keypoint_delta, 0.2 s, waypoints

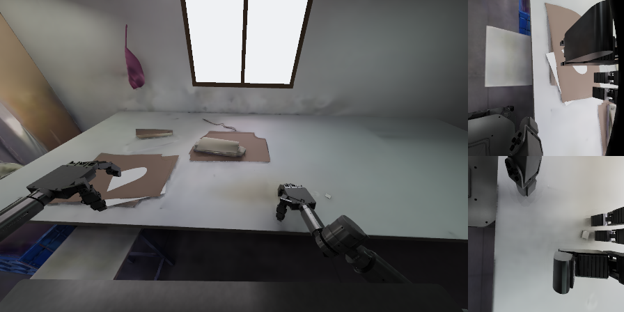R 250 639 422, -19 98 -4, -51 -13 -85, 124, tips -60 -29 152, -101 -167 146, -82 -196 141, -6 -90 64. L -473 446 354, 17 99 2, -40 5 91, 123, tips -61 49 146, -93 189 127, -70 212 122, -11 105 32. Base. Camera 664, 1 61 79, 100 -1 0

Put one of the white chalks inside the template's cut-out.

R499500474498501495504501503t500500500i501501500m499499500r500500500 L501499500496501504501501496t500501500i500500500m501499501r500500500 B500500500
